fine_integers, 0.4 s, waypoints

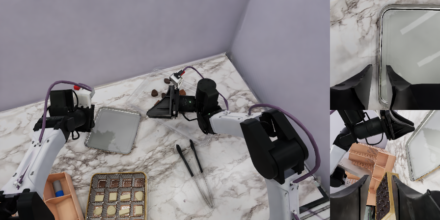R 487 -92 153, 40 91 -1, 30 -15 -94, 35. L 585 137 43, 55 -30 -78, -48 -88 -1, 25. Camera 122 -9 765, 50 -18 -85, -33 -94 0
48686,-9195,15267,-16130,601,-5897,3544,58530,13677,4282,27306,-7051,9684,2477

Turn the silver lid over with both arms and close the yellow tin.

48686,-9195,15268,-16130,601,-5897,3506,59000,13246,3007,27103,-7235,9845,2448
